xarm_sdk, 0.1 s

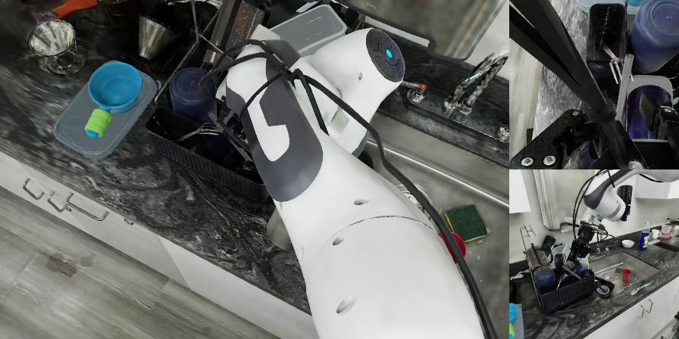R 607 262 238, 0 57 -82, 99 -12 -9, 32. Camera 220 101 1000, 38 12 -92, 32 -95 0
arm.set_servo_cartesian([607.3, 262.4, 238.4, -173.8, -34.3, 79.4])
arm.set_gripper_position(327)

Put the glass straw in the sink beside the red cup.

arm.set_servo_cartesian([617.7, 268.8, 248.5, -173.6, -35.6, 80.1])
arm.set_gripper_position(322)
